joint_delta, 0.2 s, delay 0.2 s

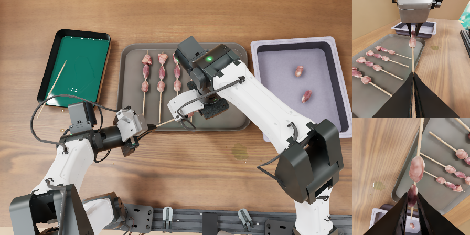R joints 43 122 108 -75 -1 -80, 306 35 117, 0 3 -100, 84 54 1, 19. L joints 20 75 25 -23 63 72, 236 175 100, 42 -80 -43, -89 -46 0, 3. Camera 32 53 880, 29 7 -95, 11 -99 -4

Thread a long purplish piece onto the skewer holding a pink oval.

R499501499500501498488 L500501499500502499497
